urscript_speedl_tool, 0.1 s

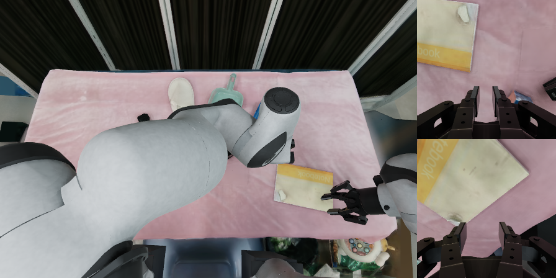R 405 761 80, -55 83 1, 41 28 -87, 40. L 212 704 244, 19 98 1, -98 19 5, 17. Camera 856, 1 93 38, 100 -1 0

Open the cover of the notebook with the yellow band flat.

speedl(in_tool([0.000, 0.000, 0.000, 0.00, 0.00, 0.00]), a=5) # right
rq_move(134) # right
speedl(in_tool([-0.039, -0.120, 0.077, 0.05, 0.03, 0.46]), a=5) # left
rq_move(221) # left
